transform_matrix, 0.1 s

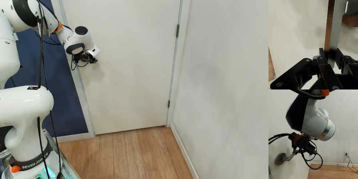R 592 492 929, 39 46 -80, 51 62 60, 24. Camera 24 -531 1411, 58 60 -56, 70 -71 -3
matrix: -0.769 0.507 0.389 0.592 0.639 0.615 0.461 0.492 -0.006 0.603 -0.797 0.929; gripper: 0.024

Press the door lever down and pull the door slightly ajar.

matrix: -0.754 0.612 0.239 0.588 0.618 0.539 0.572 0.496 0.221 0.579 -0.785 0.902; gripper: 0.000
